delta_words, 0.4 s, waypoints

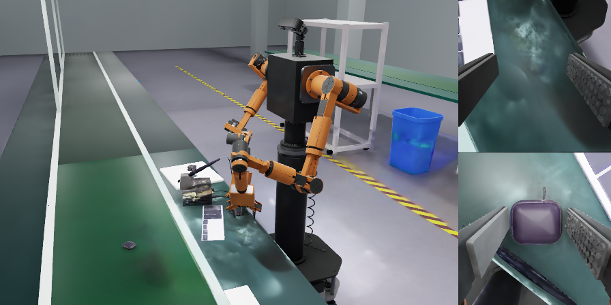R 34 900 1684, -14 96 -23, -86 0 52, 54. L 59 770 1409, 8 84 54, 99 0 -14, 65. Camera 912, 0 34 94, 100 0 0

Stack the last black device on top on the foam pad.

R up 1 near 1 tipaway 0 close 13 L left 2 up 1 away 1 tipaway 0 open 2
